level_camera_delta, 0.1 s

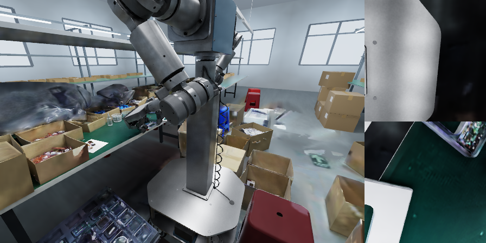R -197 380 961, -5 100 3, 73 6 -69, 66, tips -106 -37 152, -142 -110 148, -114 -125 150, -52 -80 42, -35 -101 42. L -179 342 803, 45 87 17, -86 48 -18, 77, tips -107 42 150, -138 121 147, -115 140 149, -46 83 40, -29 104 39. Camera 401, 0 37 93, 100 0 0

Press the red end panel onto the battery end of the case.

R500500500500500500496t500501500i500500501m500500500r500500499l500500500 L505520497499501502498t500499500i500500500m500500500r500500500l500500500
